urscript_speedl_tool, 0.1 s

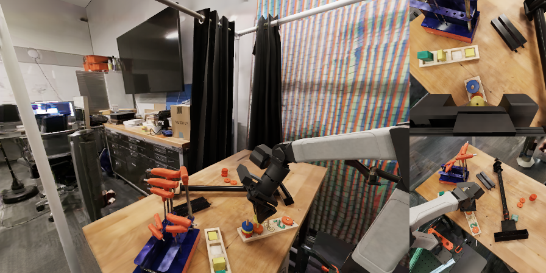R 177 404 478, -49 87 2, 3 0 100, 32. Camera 470, -1 24 97, 100 2 0

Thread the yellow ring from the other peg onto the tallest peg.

speedl(in_tool([0.026, -0.019, -0.035, -0.28, 0.25, 0.33]), a=5)
rq_move(183)
